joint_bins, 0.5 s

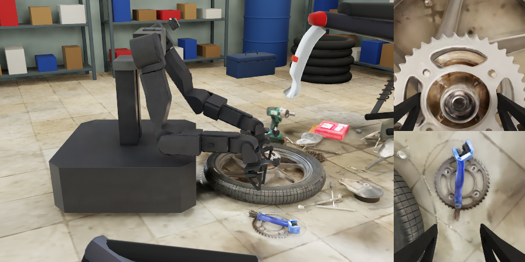R joints -14 4 -10 -76 -2 -14 73, 558 -320 172, 29 -12 -95, -41 -91 -1, 54. L joints 34 5 -32 41 27 39 -51, 643 90 124, 30 9 -95, 26 -96 -1, 94. Torso joints 328. Base. Camera 304 -1715 908, 0 94 -34, 100 0 0

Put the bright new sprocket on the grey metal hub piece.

128 128 128 128 128 128 128 139 129 130 132 119 131 127 133 136 128 128 128 128
